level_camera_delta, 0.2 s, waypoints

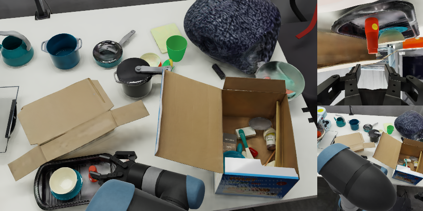R -165 940 401, -89 28 36, -39 -6 -92, 45. Camera 1052, 0 84 54, 100 0 0

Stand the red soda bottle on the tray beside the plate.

R500499498500500500501
